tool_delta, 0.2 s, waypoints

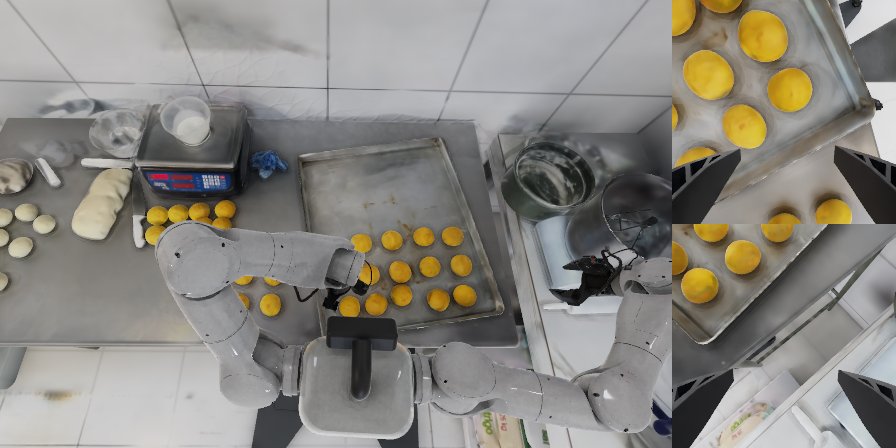R 671 980 263, -33 90 29, 65 0 76, 89. L 17 991 235, 0 100 0, -35 0 -94, 89. Camera 1135, 1 91 41, 100 -1 0

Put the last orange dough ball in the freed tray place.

done
